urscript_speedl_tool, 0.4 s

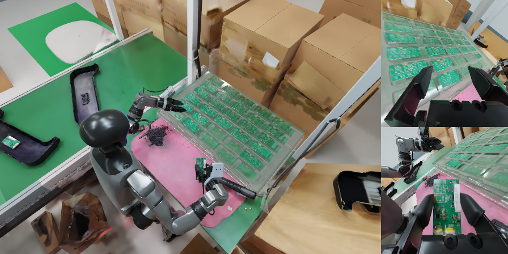R 47 868 380, -39 26 88, 86 46 24, 47. L -39 837 683, 92 38 8, 24 -41 -88, 69. Camera 1000, 0 83 56, 100 0 0

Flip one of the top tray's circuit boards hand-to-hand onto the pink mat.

speedl(in_tool([-0.107, 0.013, -0.063, -0.39, -0.53, -0.29]), a=5) # right
rq_move(143) # right
speedl(in_tool([-0.013, -0.075, 0.017, 0.41, -0.13, 0.00]), a=5) # left
rq_move(38) # left
